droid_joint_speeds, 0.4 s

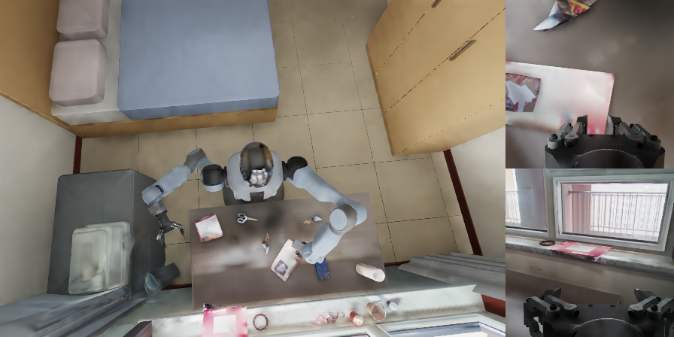R joints -93 71 102 117 27 -29 -74, 303 -458 271, 90 34 -26, 36 -93 2, 103. L joints 108 66 -41 -107 -42 -3 30, 412 227 69, 2 -7 -100, -83 56 -5, 31. Camera 259 -37 1634, -24 2 -97, 10 100 0

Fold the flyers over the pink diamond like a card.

[0.00, 0.00, 0.00, 0.00, 0.00, 0.00, 0.00, 0.00, 0.11, 0.07, -0.01, -0.02, 0.29, 0.00, -0.04, 0.71]
